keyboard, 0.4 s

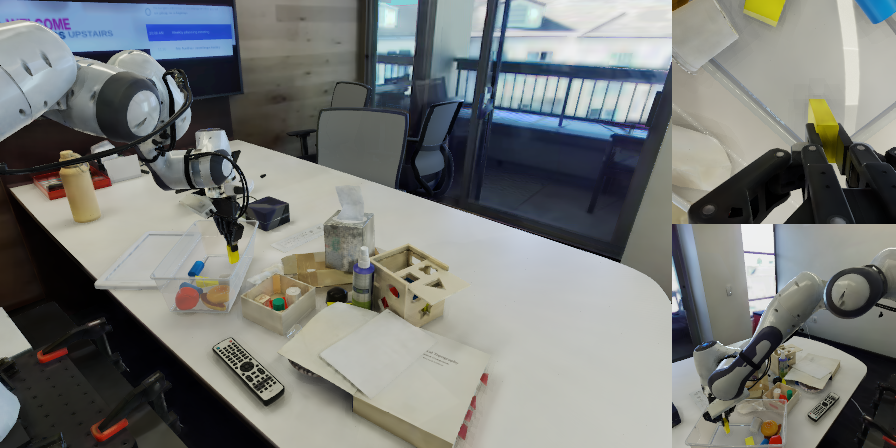R -309 582 1066, 5 100 -1, -69 4 73, 15. Camera 649, 0 43 90, 100 1 0

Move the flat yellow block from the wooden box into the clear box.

> d1 x14
